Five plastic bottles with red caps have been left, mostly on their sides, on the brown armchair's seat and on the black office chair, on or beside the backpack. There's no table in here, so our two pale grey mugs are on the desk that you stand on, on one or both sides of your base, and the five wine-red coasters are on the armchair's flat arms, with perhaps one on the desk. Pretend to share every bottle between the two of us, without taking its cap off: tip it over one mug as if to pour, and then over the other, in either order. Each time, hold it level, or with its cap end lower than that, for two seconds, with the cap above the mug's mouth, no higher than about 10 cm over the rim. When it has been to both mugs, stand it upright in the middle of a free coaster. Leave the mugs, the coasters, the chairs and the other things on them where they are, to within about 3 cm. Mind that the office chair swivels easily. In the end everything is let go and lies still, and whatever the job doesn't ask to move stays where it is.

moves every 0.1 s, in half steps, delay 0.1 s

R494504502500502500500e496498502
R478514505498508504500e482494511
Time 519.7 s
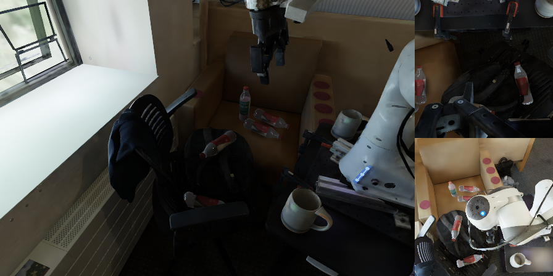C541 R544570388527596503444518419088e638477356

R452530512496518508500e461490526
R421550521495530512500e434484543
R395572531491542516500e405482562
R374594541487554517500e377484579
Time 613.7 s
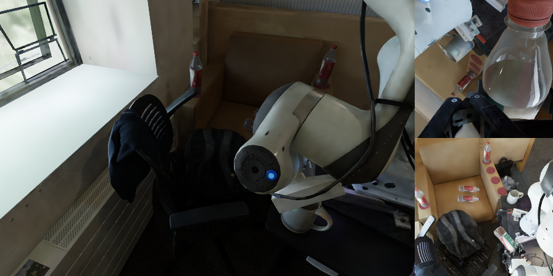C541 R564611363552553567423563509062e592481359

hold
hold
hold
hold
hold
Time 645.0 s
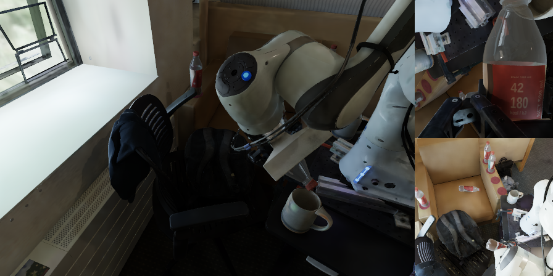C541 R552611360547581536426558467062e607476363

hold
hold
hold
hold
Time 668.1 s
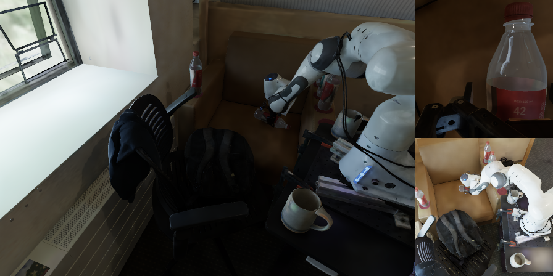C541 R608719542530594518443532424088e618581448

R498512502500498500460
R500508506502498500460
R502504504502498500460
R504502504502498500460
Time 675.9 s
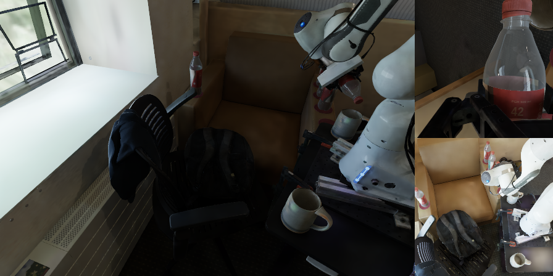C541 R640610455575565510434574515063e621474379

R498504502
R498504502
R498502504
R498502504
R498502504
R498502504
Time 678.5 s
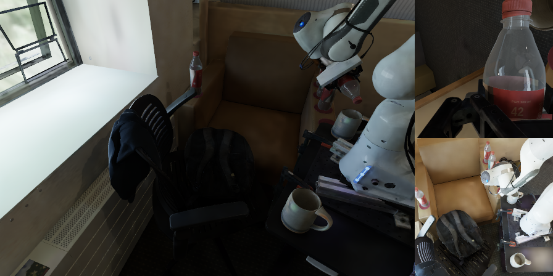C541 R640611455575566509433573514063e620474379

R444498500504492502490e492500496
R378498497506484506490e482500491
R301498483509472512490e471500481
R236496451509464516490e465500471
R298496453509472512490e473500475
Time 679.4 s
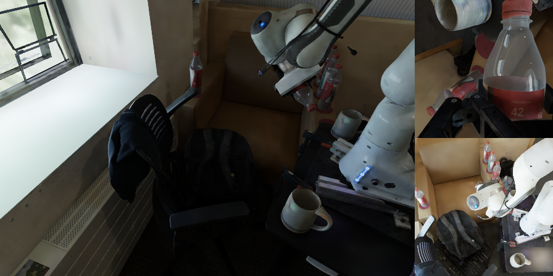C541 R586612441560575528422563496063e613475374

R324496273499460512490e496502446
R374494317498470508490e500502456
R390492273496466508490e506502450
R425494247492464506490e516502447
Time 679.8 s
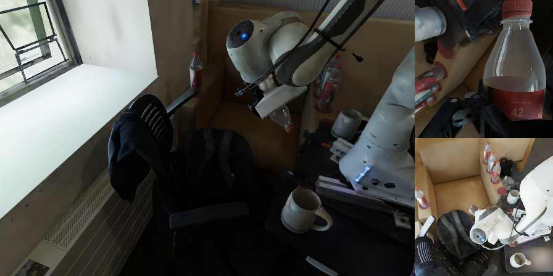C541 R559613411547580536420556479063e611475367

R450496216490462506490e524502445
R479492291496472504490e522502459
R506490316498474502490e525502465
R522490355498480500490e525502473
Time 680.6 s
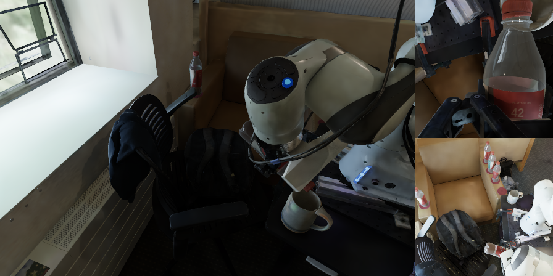C541 R552614355533586539427550452063e615476358

R508490504
R508490504
R508490504
R506492502
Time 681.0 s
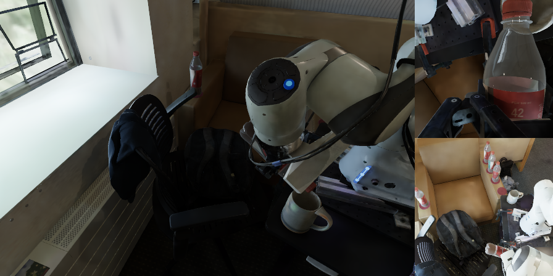C541 R553614354533585540428550453063e615476357

R502494502
R502496500
hold
hold
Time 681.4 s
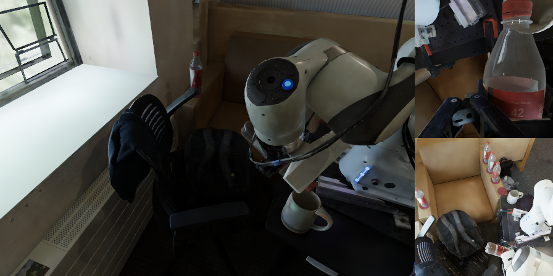C541 R553613355534585540427551454063e615476357

hold
hold
hold
hold
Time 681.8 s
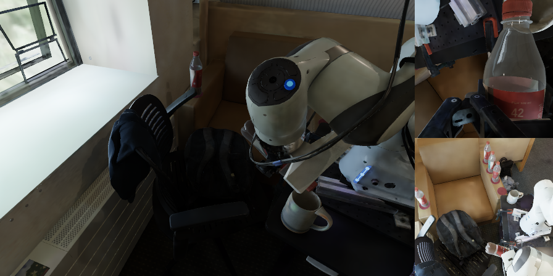C541 R553613355534585541427551454063e615476357

hold
hold
hold
hold
hold
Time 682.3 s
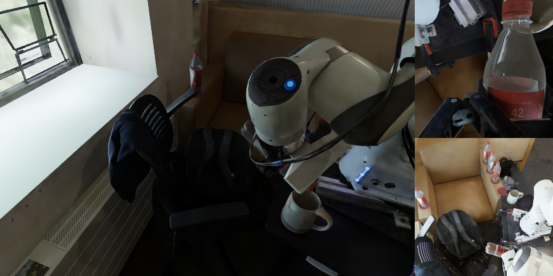C541 R553613355534585541427551454063e615476357

hold
hold
hold
hold
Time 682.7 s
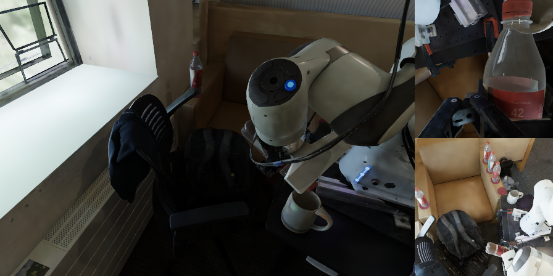C541 R553613355534585541427551454063e615476357

hold
hold
hold
hold
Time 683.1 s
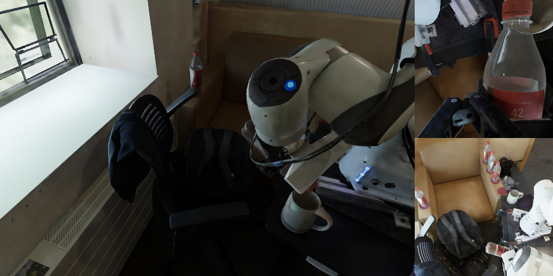C541 R553613355534585541427551454063e615476357

hold
hold
hold
hold
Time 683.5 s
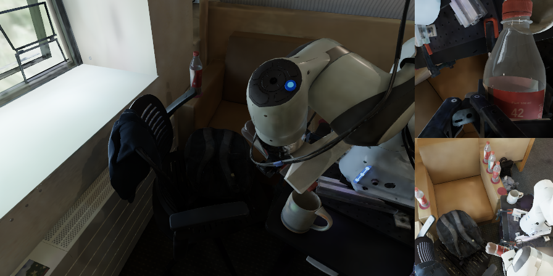C541 R553613355534585541427551454063e615476357

hold
hold
hold
hold
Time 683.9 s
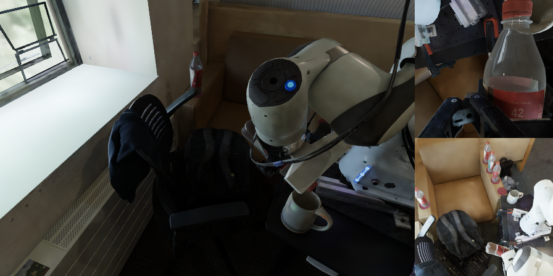C541 R553613355534585541427551454063e615476357

R498500506e500500502
R497500518498498492490e486500509
R494498540495496484490e467500519
R491498568493492470490e442504537
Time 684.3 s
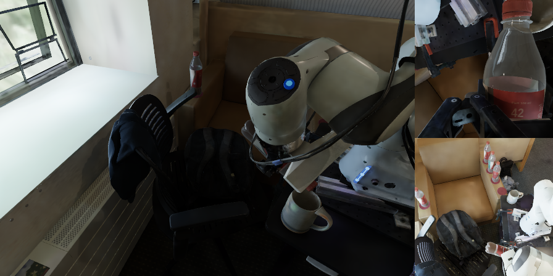C541 R553613355535585540428551454063e615476358

R488496603490490458490e412508558
R486498633486490447490e384514585
R489502659479490437490e365524614
R500510680471492429490e354538640
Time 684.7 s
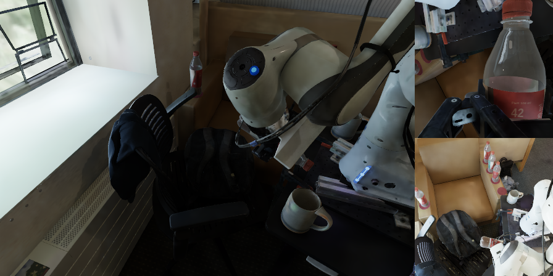C541 R553611370546580539438561450063e609476363

R515514706465492425490e357552670
R536520729455496422490e371570702
R558526740445502422490e396588725
R589534742439506425490e424606737
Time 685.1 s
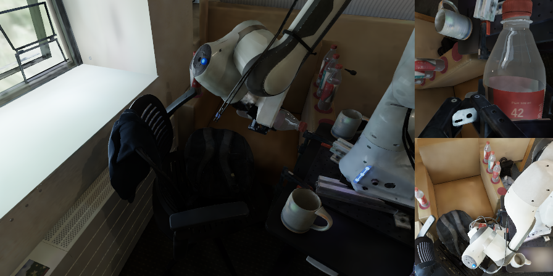C541 R559610401571563530463570439063e595480381

R620540741433512427490e458622742
R654546730429518431490e492638739
R681550710423522435490e526650729
R702554685421526439490e555658712
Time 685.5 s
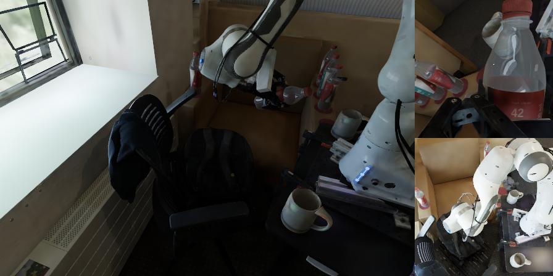C541 R580611437592539509483559421063e591493410

R713556655422530445490e578662689
R715556623424532451490e593664664
R706554593426534457490e604660636
R691550566432532465490e605650610
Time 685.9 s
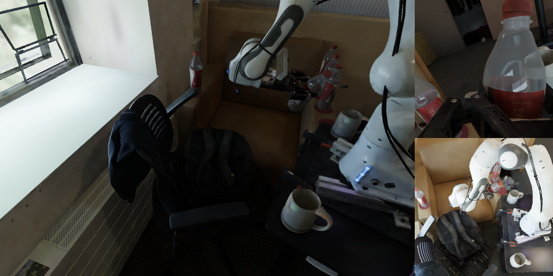C541 R615615460598510485482531407063e601511435

R668546545439530471490e600636584
R639540528449526476490e589620562
R605534517459522482490e570600543
R565528511470514489490e547576530
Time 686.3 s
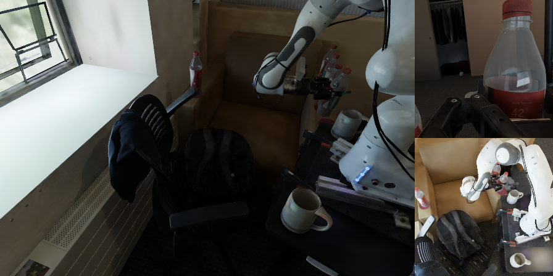C541 R641619465594489469470508405063e615526447

R530522511482506495490e527552519
R509516512488502499490
R501512512492498498490
R501512512494498498490
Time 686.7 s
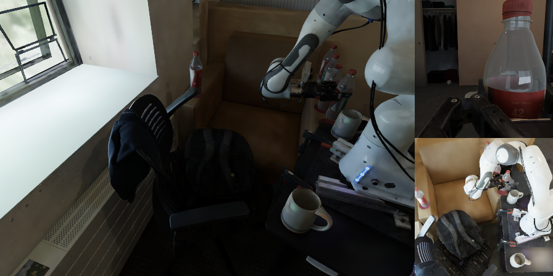C541 R647621465592483465465501406063e619532449

R500514510
R500514510
R502516508
R502514504
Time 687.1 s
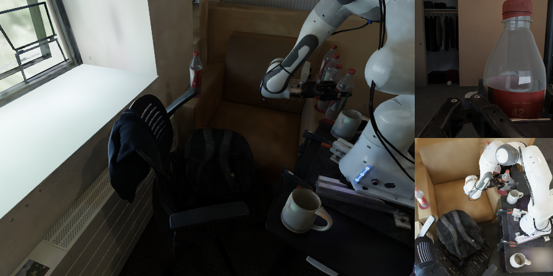C541 R647621466592482466465500406063e619533449

R502508502
R504502500
hold
R504496500
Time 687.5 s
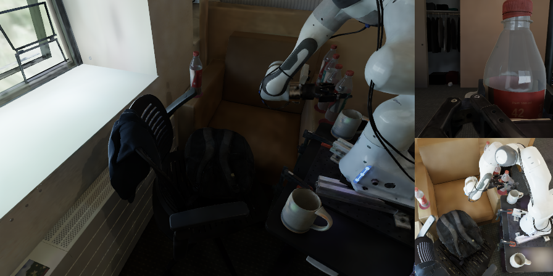C541 R647623467592481467466499406063e619536450

R502496500
hold
hold
hold
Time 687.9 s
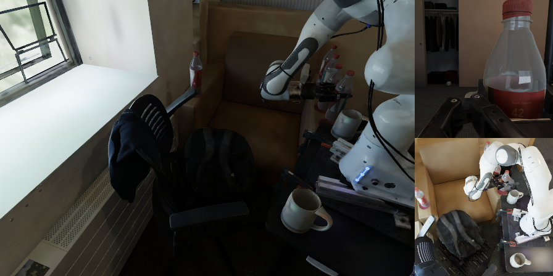C541 R647623467592482466465499406063e620536450

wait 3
R500502498
R500506498
R500516498502498502490
R500524498
R500526498
R500532498
R500538498
R500540498
R500538500
R500536500
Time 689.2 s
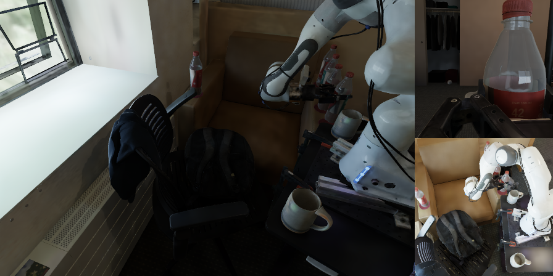C541 R647625467593482467466498406063e620537450

R500536502
R500534502
R500532502
R500528500
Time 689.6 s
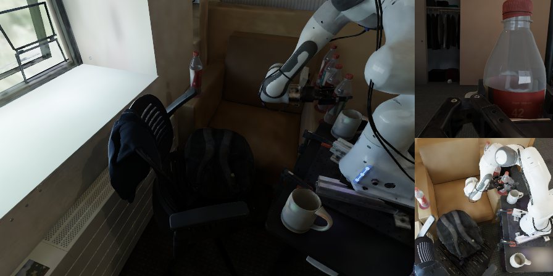C541 R647627466593482467466497406063e620538451

R500526500
R500524500
R500522502
R500520502
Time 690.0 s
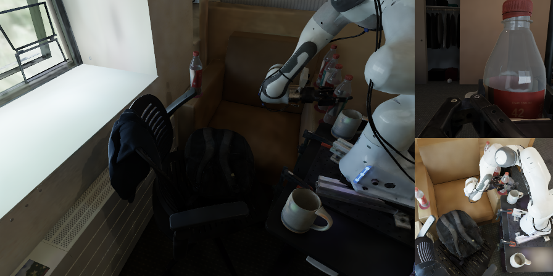C541 R647628466593483467466498406063e620539451

R498514500
R498506500
hold
hold
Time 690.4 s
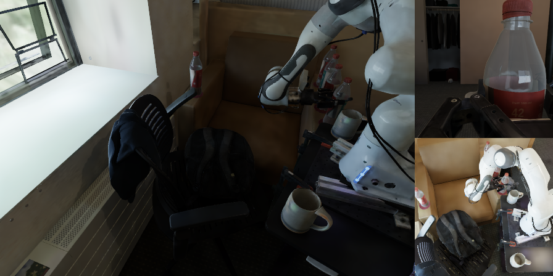C541 R647630467593483467466499406063e619541451

hold
hold
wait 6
R500496498498502502526
R500496498498502502526
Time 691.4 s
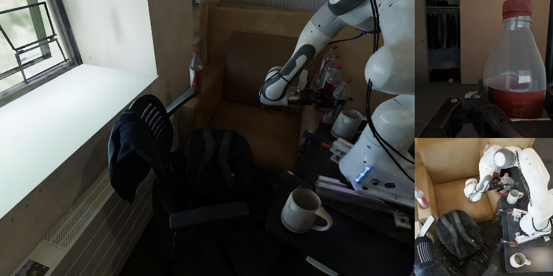C541 R647630467593483467466499406063e619541451

R500496498498502502526
R500498498498502502519
R486500503498502502509
R472502505
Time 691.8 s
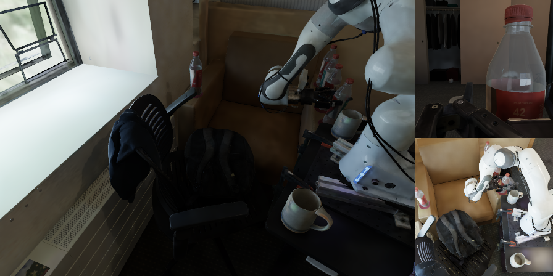C541 R647630467593483467466500406089e619541451

R445502516
R419500526
R419500526
R411496528
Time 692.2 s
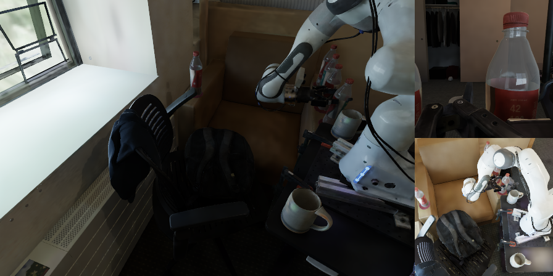C541 R642629469593485467466499406089e616541451

R409494528
R411492528
R431498519
R433482519
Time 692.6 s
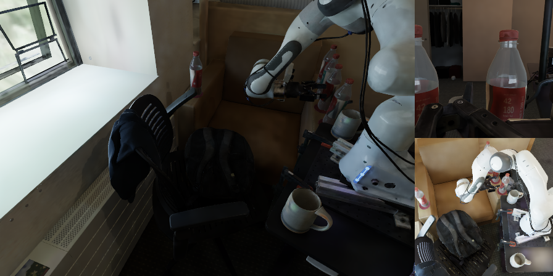C541 R632626473593485468467499405089e610542450

R433466519498504496500
R443462514
R452462510
R470478505
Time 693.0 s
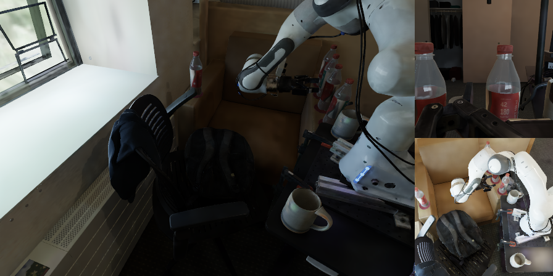C541 R622620476593484468467499406089e605542449

R484488501
R490496500
R492500498
R492502498
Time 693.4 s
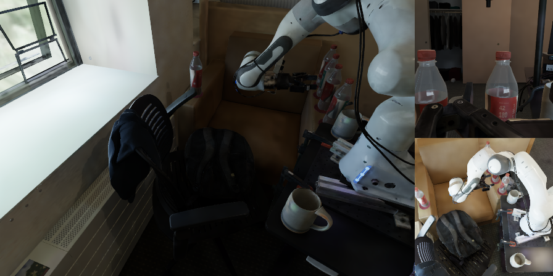C541 R620617477593484467467499406089e604541449

R492502498
R492502498
R494504498
R494506498
R496506500
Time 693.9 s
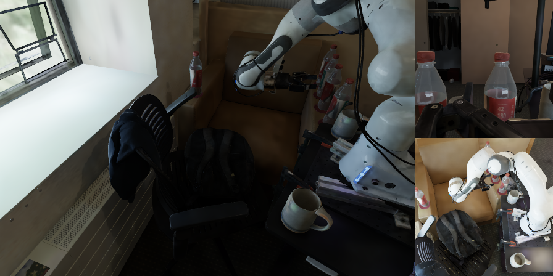C541 R620617477593483467466499406089e604541449

R498506500
R500506500
hold
hold
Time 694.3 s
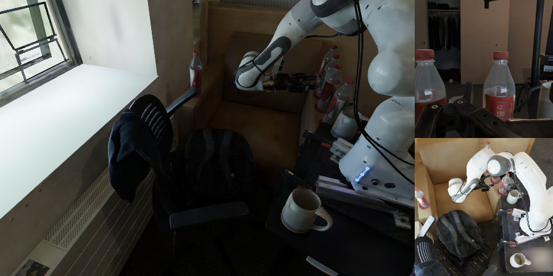C541 R619617477593483467466499406089e603542449

hold
hold
hold
hold
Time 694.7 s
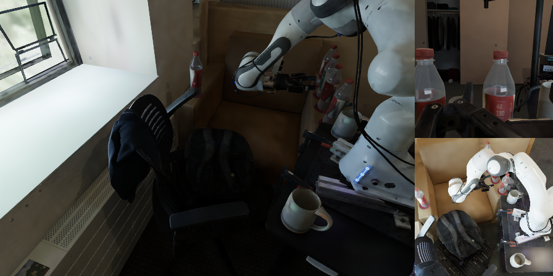C541 R619618477593483466465499406089e603543449

hold
hold
hold
hold
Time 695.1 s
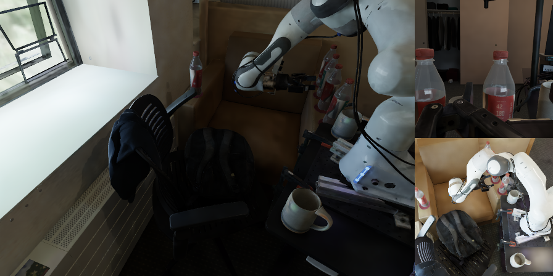C541 R619618477593483466465499406089e603543449

hold
hold
hold
hold
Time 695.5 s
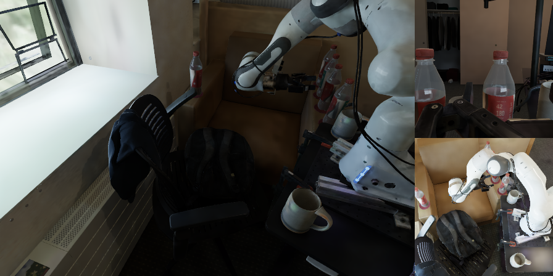C541 R619618477593483466465499406089e603543449

hold
hold
hold
hold
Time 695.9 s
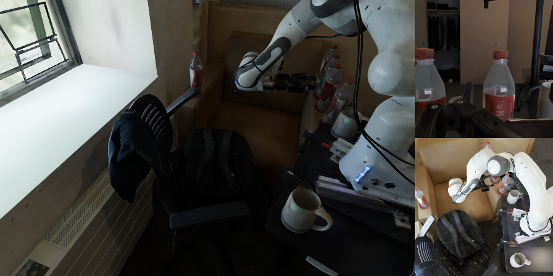C541 R619618477593483466465499406089e603543449

done
